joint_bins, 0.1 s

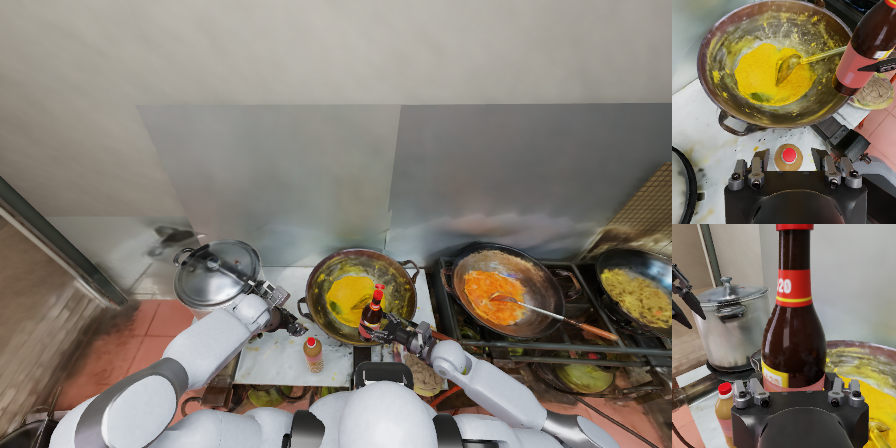R joints -52 25 0 138 66 -24 3, 395 -21 388, 59 73 -33, 75 -65 -9, 70. L joints 57 61 -19 -132 -117 22 23, 350 206 432, 31 -33 -89, -68 -73 3, 55. Camera -83 59 1382, 68 3 -73, 2 -100 -2

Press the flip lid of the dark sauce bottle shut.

127 131 123 130 123 127 128 82 129 129 127 126 125 128 124 159
